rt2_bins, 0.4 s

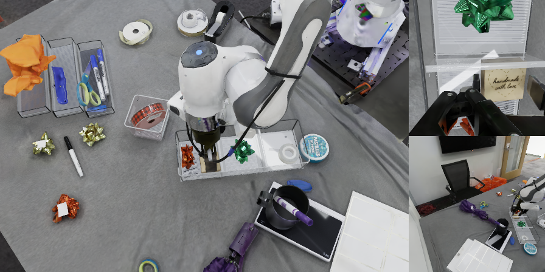R 619 6 33, 7 19 -98, 57 80 20, 61. Camera 863 257 863, -30 -34 -89, -75 66 0

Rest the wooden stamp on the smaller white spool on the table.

0 128 128 128 128 128 128 80
